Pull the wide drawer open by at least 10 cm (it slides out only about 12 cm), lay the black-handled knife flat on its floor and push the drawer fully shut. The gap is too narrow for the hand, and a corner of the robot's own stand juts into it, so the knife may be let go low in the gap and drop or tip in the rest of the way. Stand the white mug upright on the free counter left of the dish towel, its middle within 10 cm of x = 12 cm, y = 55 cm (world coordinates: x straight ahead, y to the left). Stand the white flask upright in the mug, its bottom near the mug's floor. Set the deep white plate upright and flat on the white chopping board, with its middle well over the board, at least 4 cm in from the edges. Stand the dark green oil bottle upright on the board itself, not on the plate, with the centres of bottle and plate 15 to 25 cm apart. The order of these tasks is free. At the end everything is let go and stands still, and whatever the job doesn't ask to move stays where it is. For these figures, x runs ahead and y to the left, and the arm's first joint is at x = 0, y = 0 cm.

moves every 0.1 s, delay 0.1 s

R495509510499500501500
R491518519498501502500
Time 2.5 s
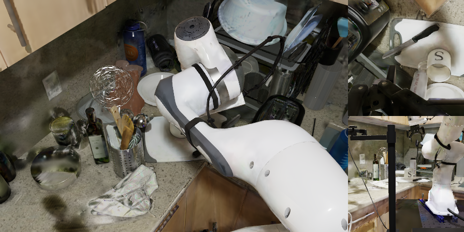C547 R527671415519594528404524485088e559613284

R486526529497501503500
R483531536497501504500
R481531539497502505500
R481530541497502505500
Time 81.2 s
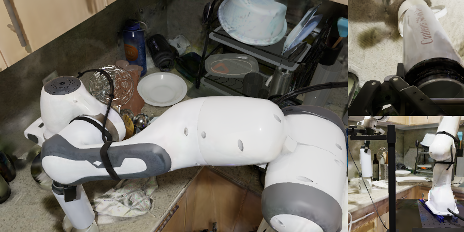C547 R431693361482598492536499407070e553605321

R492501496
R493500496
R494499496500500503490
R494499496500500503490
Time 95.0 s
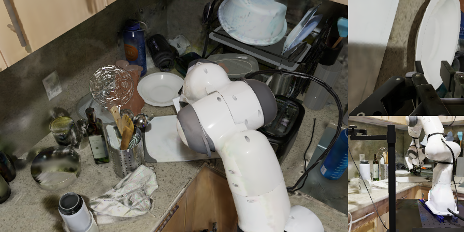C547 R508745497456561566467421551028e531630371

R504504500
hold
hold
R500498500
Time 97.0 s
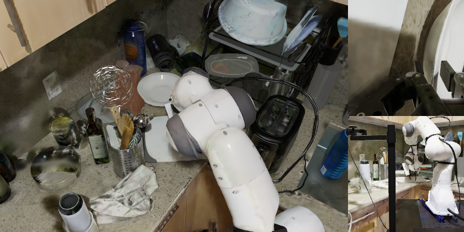C547 R499758509456555571468417545028e524646381

R497501505499501503500
R497500504499501503500
R497500502
R498501501
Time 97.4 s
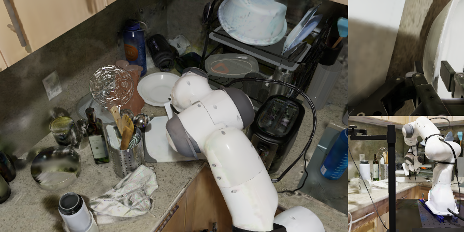C547 R499759510456555571470416546028e524648382

R498501500
R499501499500499501472
R499500499500499500472
R499500499500499500474
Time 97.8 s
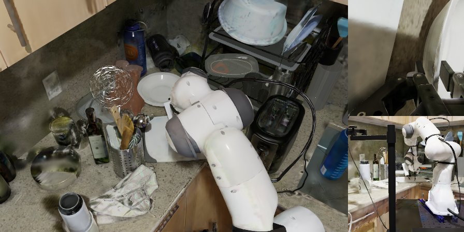C547 R499759511456555571471416546021e524648382

R500500499500499500485
R500501498500499500489
R500501498500499500489
R500501498500499500489
R500501498
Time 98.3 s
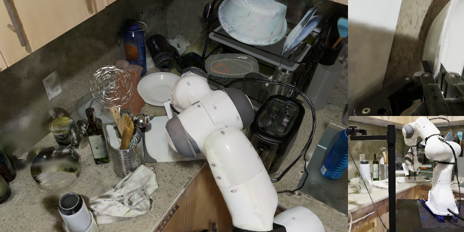C547 R498759511455554571471416546011e524648382

R500501498
R500501498
R500501498
R502491495
R503481493
R505471490
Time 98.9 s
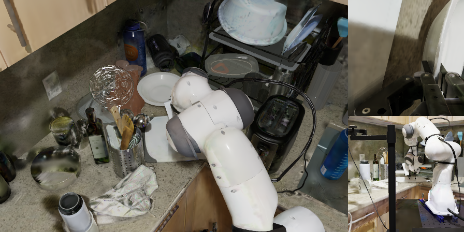C547 R498759511455554571470416546011e524648382

R506462488
R505465490
R505472491
R503477494
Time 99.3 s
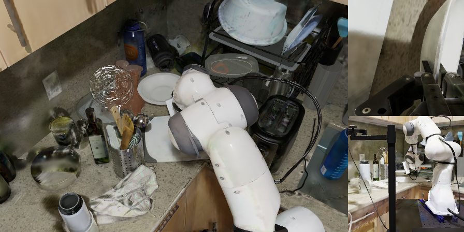C547 R500754509454555570469417546011e525644381

R501480497
R499480499
R498479501
R499480501
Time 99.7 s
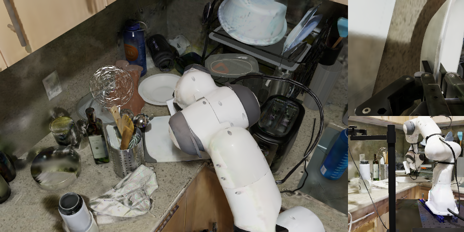C547 R500753508454555569470417546011e526643380

R500485501
R502492500
R502499500
R502503500
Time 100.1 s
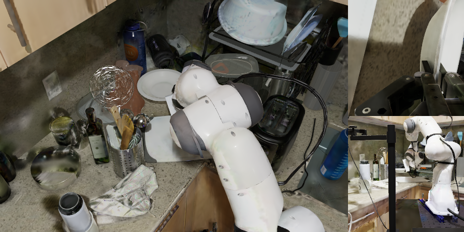C547 R500748508454554571471416546011e527640378

R501505501
R500503502
R500502503
R500502503
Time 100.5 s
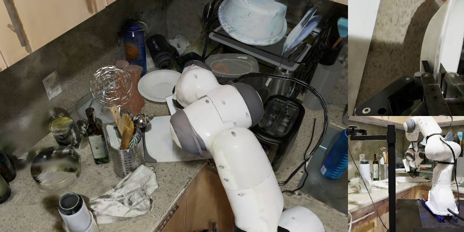C547 R500749507455555570471416546011e527640378

R500502503
R500502503
R499502503
R499501503
R499501503
R499500503
R499499503
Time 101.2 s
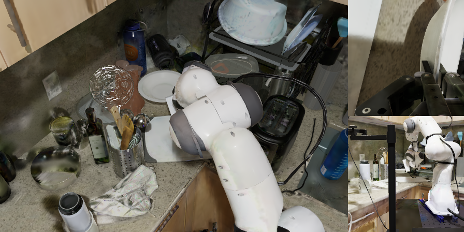C547 R500749507455555570470416546011e526640378

R499499502
hold
hold
hold
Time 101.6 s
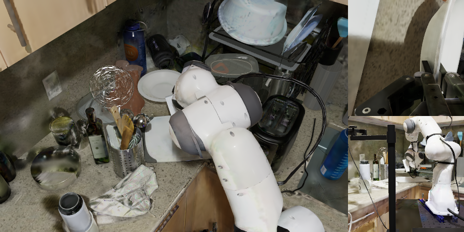C547 R500749508455555571470416546011e526640378

hold
R502499486
R504499472500499500490
R505498458501497500490
R506495446502495500490
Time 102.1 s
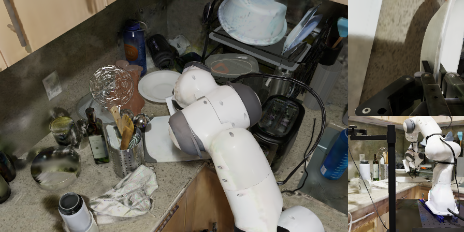C547 R500750506456555571471416547011e526640377

R506489439503494501490
R506486436503494502490
R505484434503494502490
R503484433503493502490
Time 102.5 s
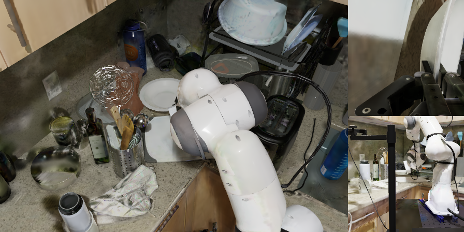C547 R503751494455555570470416546011e527633372

R502484432504493502490
R501484432504493503490
R501484432504493503490
R501484432504493503490
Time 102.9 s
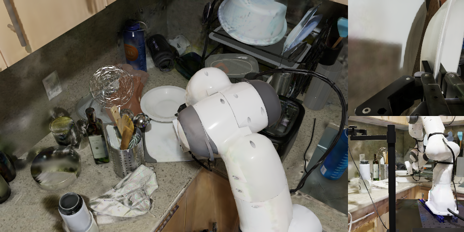C547 R505751479452554569470416545011e531626366

R501484433505493503490
R502484434505493503490
R503488437505494502490
R504491442505495502490
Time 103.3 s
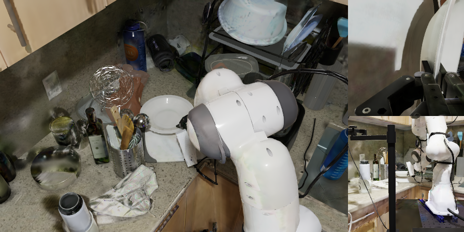C547 R507751464448553567469415542011e536619360

R503491452505496502490
R502495460504497502490
R502497467504497502490
R501498472504497501490
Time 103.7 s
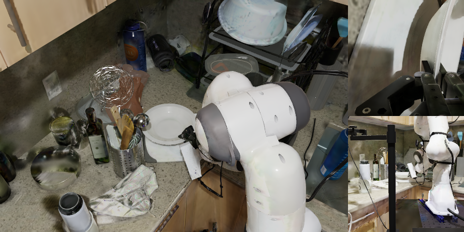C547 R509752453447552567469414541011e540616356

R501499476504497501490
R500497480504498501490
R499497484504498501490
R499498487504498501490
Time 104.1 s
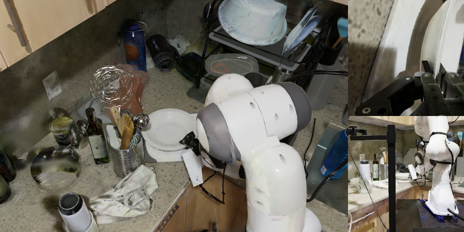C547 R510754448446551567469414541011e540616356

R498500489503498500490
R498503490503498500490
R498504491503498500490
R497503491503497500490
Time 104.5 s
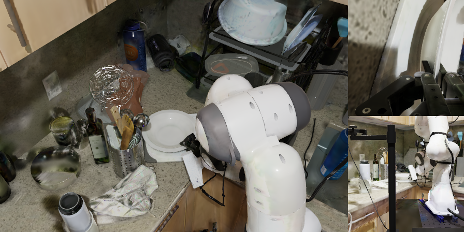C547 R510755447446551567470414541011e540616356

R497501491503497500490
R498500490502497500490
R498500490502498500490
R499500490502498500490
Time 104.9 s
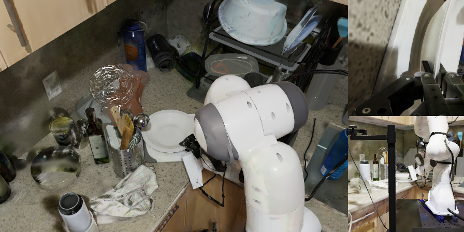C547 R510756447446550568470413540011e539617357

R499500491
R499499493501498500516
R500498496501499500516
R500498497500500500516
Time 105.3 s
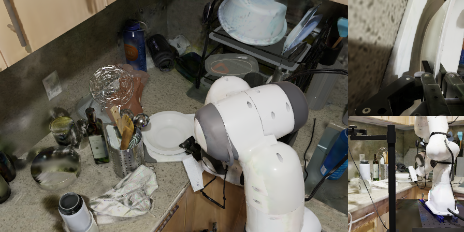C547 R509756446444549568469413538015e539617357

R501499498499500499507
R502501498
R502502498
R503503498
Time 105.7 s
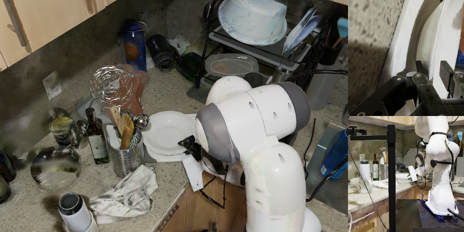C547 R509755445444548568470412537027e540616356

R502503499
R501503499
hold
hold
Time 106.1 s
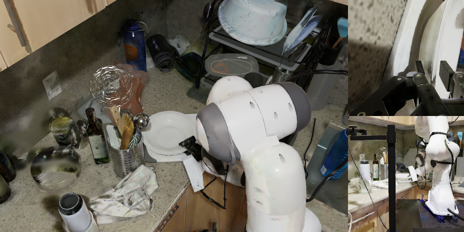C547 R510756445445549568469413538026e540616356

hold
hold
R500500502
R500500502
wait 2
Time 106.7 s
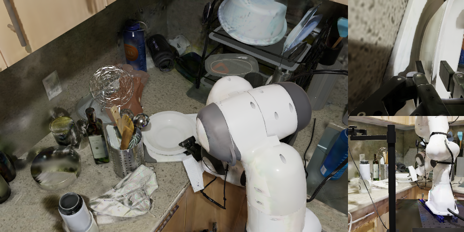C547 R510756445445549567469413538026e540616356

hold
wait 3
R507494490
R515487481
R517478475499497498500
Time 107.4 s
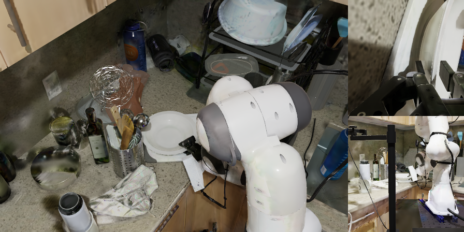C547 R510756445445550567468413538026e541615355

R517469472498494495500
R510461475497489491500
R502457479496486488500
R496456482494484487500
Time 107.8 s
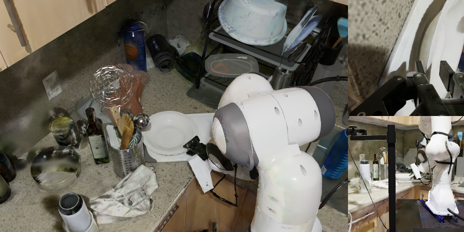C547 R514750439444557560457418538026e548611348

R492458483493484486500
R487463484492484487500
R484467484492485488500
R482473482492488489520
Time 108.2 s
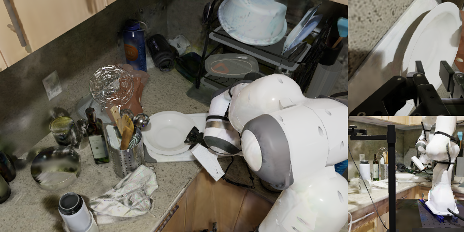C547 R515738436445570547437429532026e558606336

R482477480493490490520
R480480474493491491517
R479482468493492492508
R477482461493494493500
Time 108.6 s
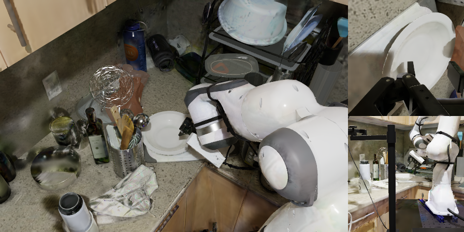C547 R511729435451579537424440526046e563605329

R475481456493495493500
R476481453493495493500
R477482451493496492500
R478483449492496492500
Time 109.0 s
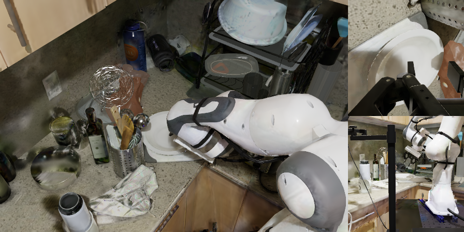C547 R503720428456584533417448520046e567605318

R479485448491496492500
R481485449491496491500
R482486450491496491500
R483486451491496490500
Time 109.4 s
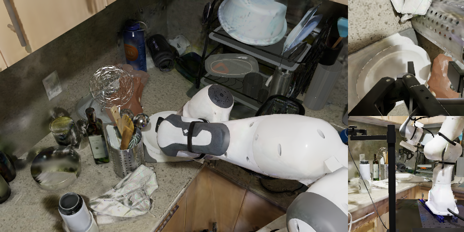C547 R495711418462587530412456516046e568606305

R482485453491496489500
R480483456491496489500
R478482460491497489500
R476482464492497489500
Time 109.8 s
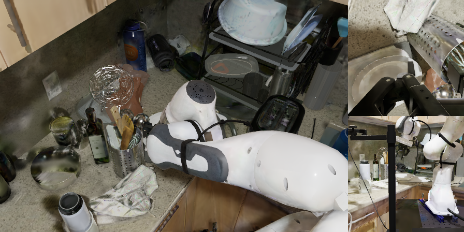C547 R487704407469591526407465510046e568609295

R474482468493497489500
R471483473494498490500
R468483477494498490500
R466485483495499491500
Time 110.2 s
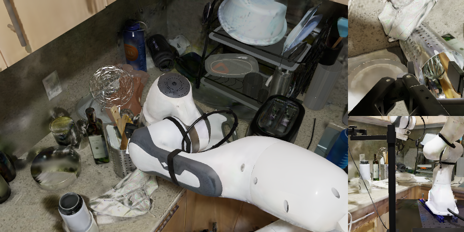C547 R478695400475593526404473505046e566610291

R463486488496499491500
R461489494496500492500
R460491499497500492500
R459492503497501493500
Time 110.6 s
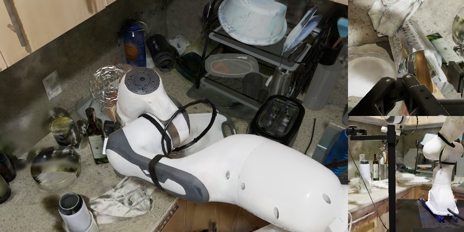C547 R467687397480593530402479500046e562610293

R458492505497501493500
R458495509498502493500
R459497513500502493500
R462504521502503493500
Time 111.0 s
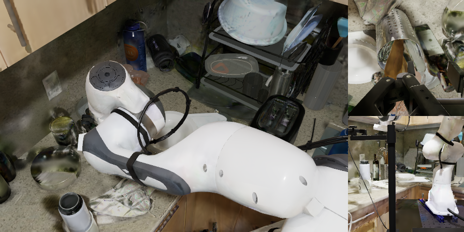C547 R454681400484592536401484497046e556608300

R464509526504505492500
R469515533505506492500
R472520536506507493500
R476522537506507494500
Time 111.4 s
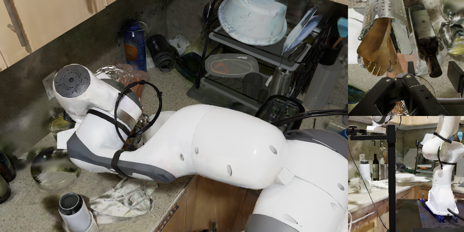C547 R444680409491588547400491497046e549606311

R480522534505507495500
R484521528503507495500
R490518518500507497500
R493517514499507497500
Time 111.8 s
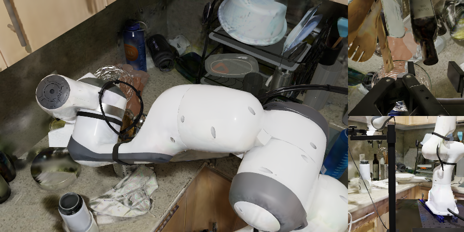C547 R438683419495582557400495499046e544607325

R496515511499507497500
R498515510500506496500
R498516507499506496500
R498517505499506496500
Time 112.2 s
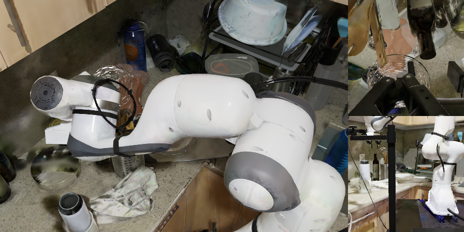C547 R435683424497579561400496501046e543608333

R498517504499506496500
R499517504499505496500
R499517504499505496500
R501517502498505497500
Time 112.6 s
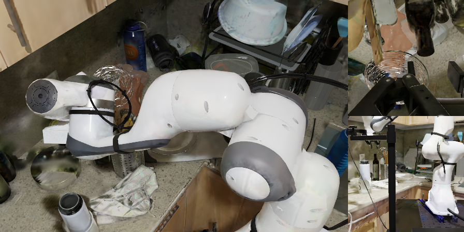C547 R434684426499578563400497502046e542609337

R503516500497505497500
R504515499497505497500
R506514498497505497500
R506514497497505497500
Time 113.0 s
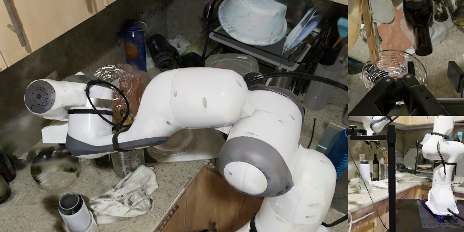C547 R433685427499577564400497502046e541610340

R506515497497505497500
R505513497497504497500
R503509499498502498500
R501505500
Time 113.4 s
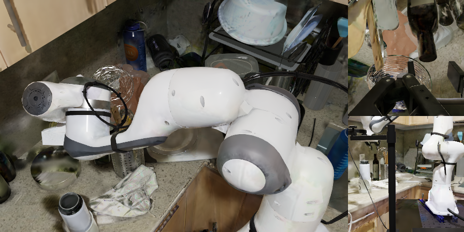C547 R434688426503578562400500505046e540610341

hold
hold
R501498500
R501498500
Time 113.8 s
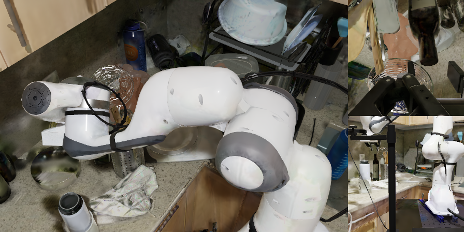C547 R434689427504579561400500506046e540611342

R501498500
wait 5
R499508507
R496518514
R495526519
R493533520
R492534520498500502500
